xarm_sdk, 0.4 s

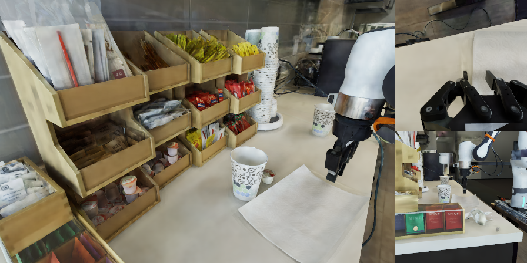R 409 -61 40, 1 0 -100, 23 97 0, 42. Camera 402 527 386, 56 -71 -43, -79 -62 -1
arm.set_servo_cartesian([409.3, -61.2, 39.6, 179.9, 0.5, 166.5])
arm.set_gripper_position(404)

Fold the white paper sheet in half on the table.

arm.set_servo_cartesian([408.9, -60.6, 11.0, 179.9, 0.1, 166.4])
arm.set_gripper_position(15)
